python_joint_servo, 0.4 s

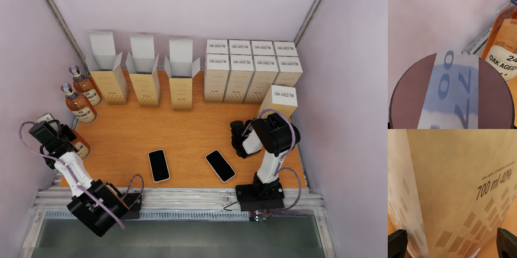R joints 18 104 17 47 69 35, 296 -373 56, 55 -80 -23, -82 -57 4, 69. L joints 42 57 37 -12 7 2, 260 507 195, 71 46 -53, 56 -83 3, 33. Camera -183 14 945, 48 -5 -87, -8 -100 2
right.servo_j([0.318, 1.809, 0.299, 0.826, 1.199, 0.609])
right.gripper.move(0.069)
left.servo_j([0.730, 0.996, 0.650, -0.215, 0.130, 0.042])
left.gripper.move(0.033)

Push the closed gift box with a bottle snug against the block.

right.servo_j([0.129, 1.956, 0.280, 1.344, 0.962, 0.270])
right.gripper.move(0.070)
left.servo_j([0.925, 0.863, 0.767, -0.449, 0.320, 0.160])
left.gripper.move(0.000)
